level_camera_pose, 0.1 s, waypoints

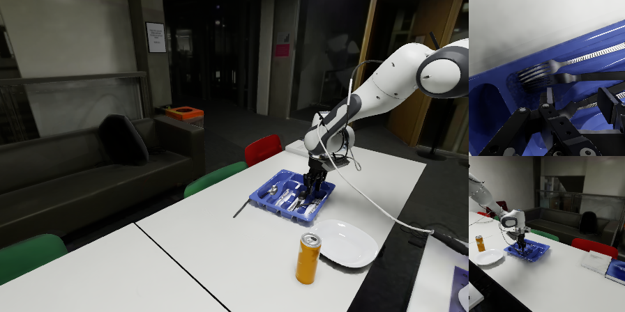R 348 557 932, 0 100 -1, -82 -1 -57, 51. Camera 634, 0 39 92, 100 -1 0
R587639483500600499418499443051

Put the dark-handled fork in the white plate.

R586637479498600498405497470050
